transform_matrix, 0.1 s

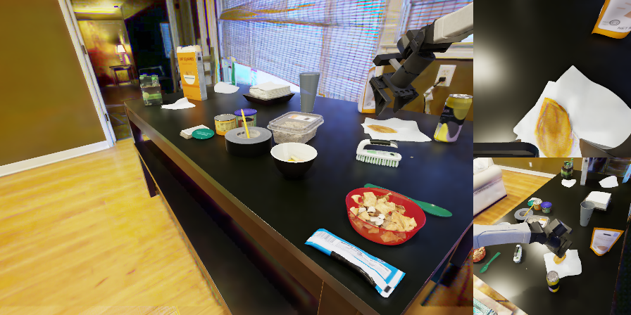R 456 -364 77, 53 -21 -82, -37 -93 0, 73. Camera 157 510 324, 72 -53 -45, -61 -79 -6
matrix: 0.760 -0.370 0.534 0.456 -0.304 -0.929 -0.210 -0.364 0.574 -0.003 -0.819 0.077; gripper: 0.073

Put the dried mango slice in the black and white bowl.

matrix: 0.759 -0.374 0.533 0.476 -0.306 -0.927 -0.215 -0.376 0.575 0.000 -0.818 0.043; gripper: 0.074
